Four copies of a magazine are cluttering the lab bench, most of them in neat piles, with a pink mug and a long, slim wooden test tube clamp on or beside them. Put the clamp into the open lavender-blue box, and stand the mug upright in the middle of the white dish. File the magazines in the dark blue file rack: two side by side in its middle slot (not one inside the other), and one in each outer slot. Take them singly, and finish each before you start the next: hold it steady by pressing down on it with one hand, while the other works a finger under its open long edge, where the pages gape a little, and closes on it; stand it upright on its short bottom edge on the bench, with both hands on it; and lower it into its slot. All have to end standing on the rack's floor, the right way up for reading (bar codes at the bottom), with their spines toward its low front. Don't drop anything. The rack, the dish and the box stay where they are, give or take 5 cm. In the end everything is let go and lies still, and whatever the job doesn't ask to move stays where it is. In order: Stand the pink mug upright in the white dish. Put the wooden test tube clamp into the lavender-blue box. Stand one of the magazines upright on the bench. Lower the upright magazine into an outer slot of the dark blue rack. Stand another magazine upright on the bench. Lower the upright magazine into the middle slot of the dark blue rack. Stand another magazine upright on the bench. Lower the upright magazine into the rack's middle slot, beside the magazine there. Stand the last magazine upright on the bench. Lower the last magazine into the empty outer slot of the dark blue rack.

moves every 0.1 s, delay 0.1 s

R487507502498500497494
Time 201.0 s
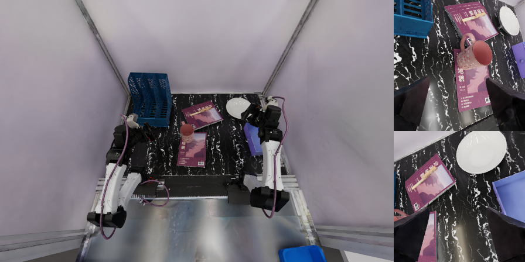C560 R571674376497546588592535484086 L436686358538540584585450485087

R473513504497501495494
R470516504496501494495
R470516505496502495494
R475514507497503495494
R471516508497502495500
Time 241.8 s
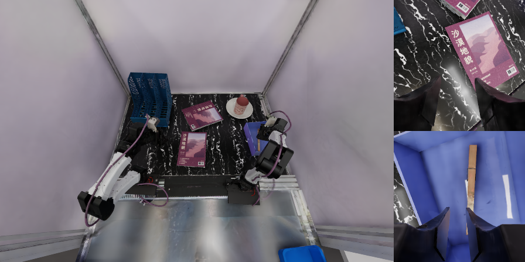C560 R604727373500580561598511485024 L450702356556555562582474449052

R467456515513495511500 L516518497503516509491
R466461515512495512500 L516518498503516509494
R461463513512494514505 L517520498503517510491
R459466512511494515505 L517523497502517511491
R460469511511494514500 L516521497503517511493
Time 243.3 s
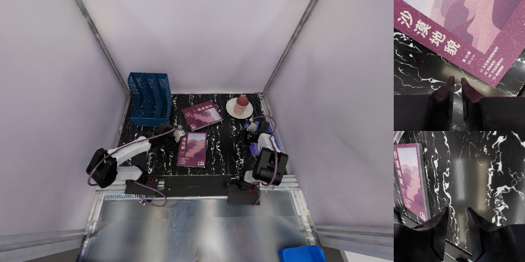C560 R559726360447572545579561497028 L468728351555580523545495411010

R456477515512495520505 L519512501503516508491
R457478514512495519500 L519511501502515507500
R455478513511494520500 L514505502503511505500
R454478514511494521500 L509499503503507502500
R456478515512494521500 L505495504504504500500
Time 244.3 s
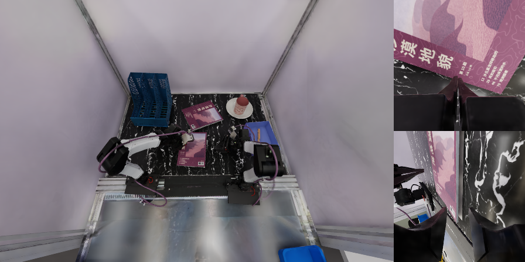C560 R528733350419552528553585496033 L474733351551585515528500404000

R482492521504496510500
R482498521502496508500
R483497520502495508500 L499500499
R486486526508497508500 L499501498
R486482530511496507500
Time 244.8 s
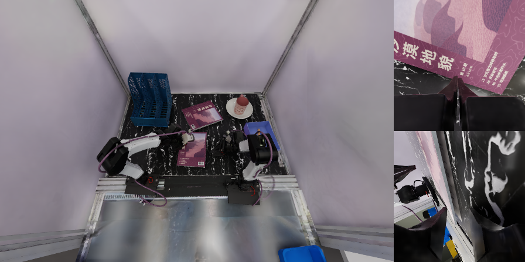C560 R523740347416551518548586484033 L474733351551585515528501404000

R485485528511496505500 L499501498
R484486527511495504500
R485488525510495504500
R486490524510496503500
R486492523510496502500
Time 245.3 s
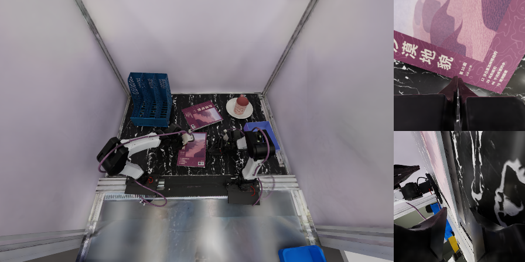C560 R519740349413547512545588484033 L474733351551585515528500404000

R486494522510496501500
R488494521510497501500
R491494521511498500500
R494493520511499500500
R494493520511500500500
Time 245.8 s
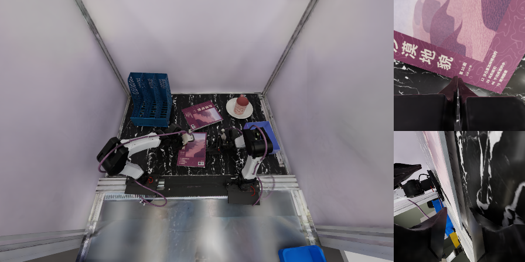C560 R517740349411546509544588485033 L474733351551585515528500404000

R494493520511500500500
R494493520511500500500
R495493520511500500500
R496494519510500500500
R497494518509500500500
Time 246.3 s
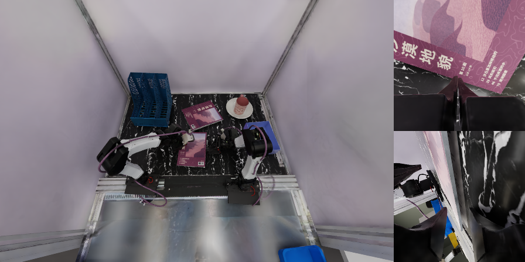C560 R516740350412546509545589487033 L474733351551585515528500404000

R499494516508501500500
R500495511506501501500
R500495505503500502500
R500495501
R500496498
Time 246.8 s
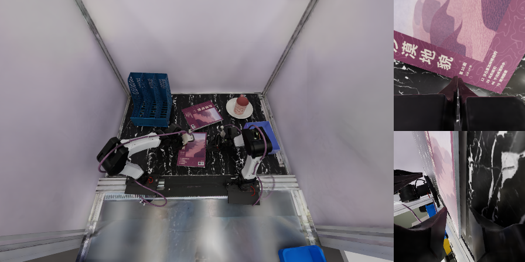C560 R515740355413547514546588494033 L474733351551585515528500404000

R500496497
R499496496
R499497496
R499497496
R500497497
R500498498
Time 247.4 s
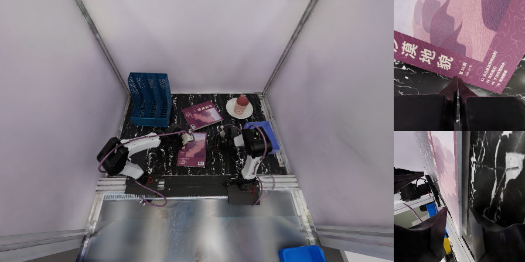C560 R515739354412546513545589494033 L474733351551585515528500404000

hold
hold
hold
hold
hold
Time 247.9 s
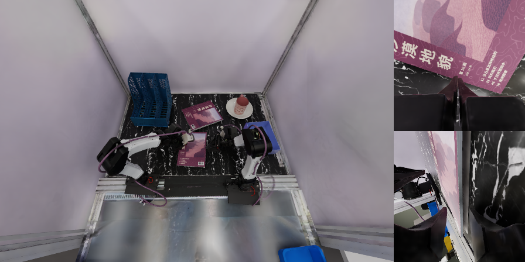C560 R515739354412545512544589493033 L474733351551585515528500404000

hold
R499500500 L503514502501501498500
R498500498501499499500 L506528504503501497500
R496500496501498499500 L503536501501501498500
R493500493501497499500 L500537498499501500500
R492500492501496499500 L503520501
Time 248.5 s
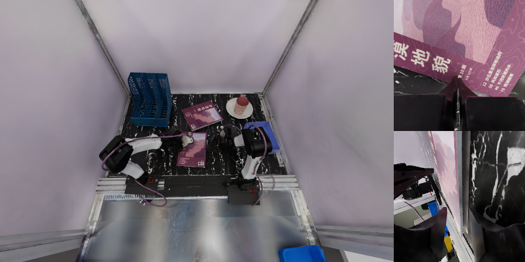C560 R515739354412545512545589493033 L473740350550586514528499404000

R490500490501495499500 L505510503502501498500
R490500490501495500500 L505510504502501498500
R490500490501495500500 L505510504502501498500
R490499490501495500500 L505510504502501498500
R490499489501495500500 L505510504502501498500
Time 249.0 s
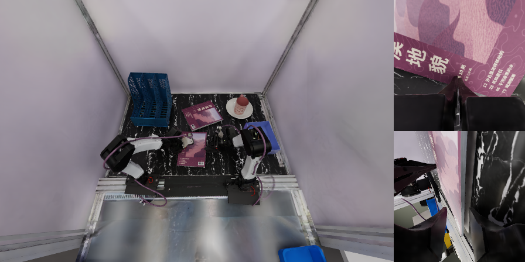C560 R513739351411545508545589495033 L473742349550586513528499404000

R489499489501495500500 L505510504502501498500
R490499489501495500500 L505510504502501498500
R489499491501495500500 L505510504502501498500
R488499494502495500500 L505510504502501498500
R485498496503494500500 L505510504502501498500
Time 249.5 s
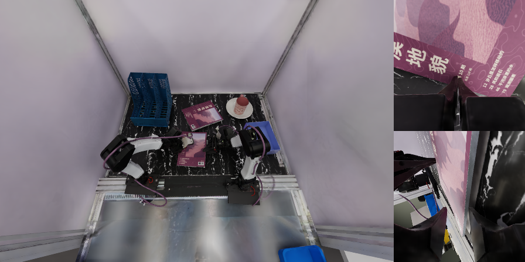C560 R510739348411545504545589497033 L473742349550586513528499404000

R483496498503494500500 L505510504502501498500
R482496499504493501500 L505510504502501498500
R482498498503493500500 L505510504502501498500
R487500498502495500500 L505510504502501498500
R492501500498500504500 L505510504502501498500
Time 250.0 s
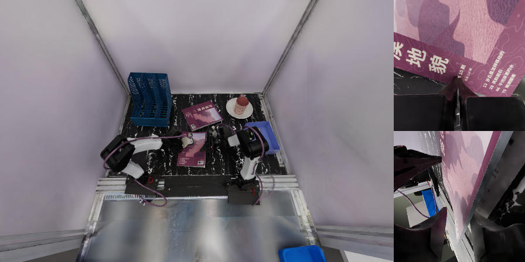C560 R505737348410544499544590504033 L473742349550586513528499404000

R496500502495505508500 L505510504502501498500
R497500501495505508500 L505510504502501498500
R499502497495505506486 L505510504502501498500
R501503495495504505486 L505510504502501498500
R503506493493504504489 L505510504502501498500
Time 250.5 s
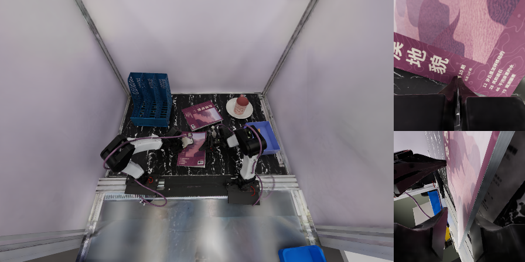C560 R503737349408539501539592500025 L473742349550586513528499404000

R505509492492504504500 L505510504502501498500
R504507492493503503481 L505510504502501498500
R503505492495502502481 L505510504502501498500
R501502492497501502488 L505510504502501498500
R500501493 L505510503502501498500
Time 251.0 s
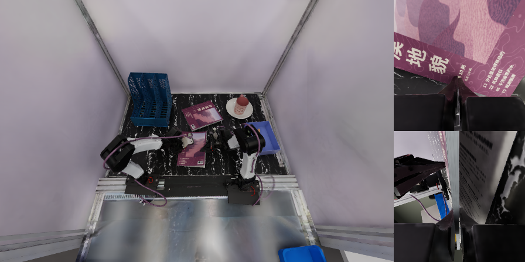C560 R504738349407537503537593492004 L473742349550586514528499404000

R500502493 L504510503502501498500
R500502493 L504510504502501498500
R500502493 L504510504
R500501494 L504510503
R500501495 L504510503
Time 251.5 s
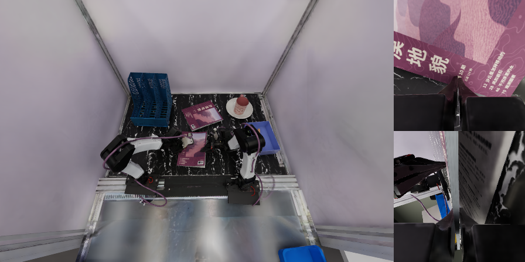C560 R505738349407536504535593491004 L473742349550585514528499404000

R500501496 L503510503
R500501496 L503510504
R500501496 L503510504
R499500497 L503510503
R500500497 L503510504
R500500497 L503510503
R500500497 L503510503
R500500497 L503510503
R499500497 L503510504
R500500497 L503510504
R500500497 L503510503
R500500497 L498496499501502498500
R499500497 L493483495500503497500
R499500497 L489471492500504496500
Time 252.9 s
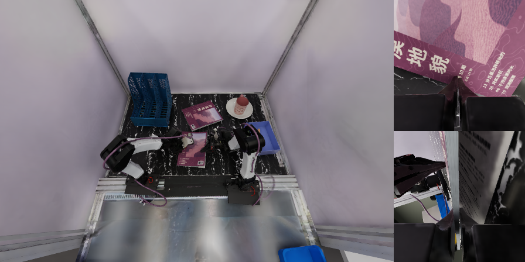C560 R505739348407536504535593491004 L473741349551585514528499404000

R499488500508498500497 L481456492501506489514
R500477506516499499497 L476447493502508482510
R500465511524499500497 L473442497502511477519
R498454515531499501497 L474442496500515475508
R497458519531500502497 L479451496499516478521
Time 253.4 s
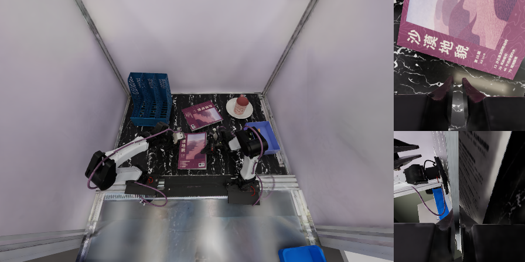C560 R505733345406534501534594502004 L465723351565574519527501404016

R497467519528501501497 L487452500499516479515
R497474520525502501497 L492453502501515480511
R496476522524503500497 L493453504501513480516
R496474526525503501497 L492455507501511481515
R495471529527503501497 L489455509501509481511
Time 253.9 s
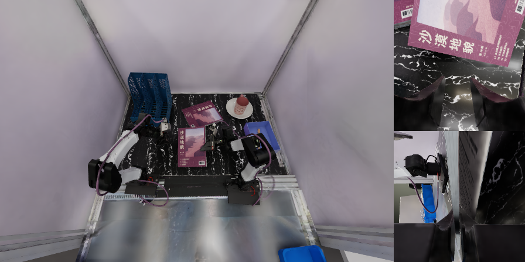C560 R504725346405530503529591528004 L456707356579559515520499402044

R494470531528504502497 L489455511502508481517
R493468533528504502497 L489456513502507482516
R492465535529504503497 L489457515503505483511
R493467536527505503497 L493465510502505485500
R492463538531505503497 L499475502501504488500
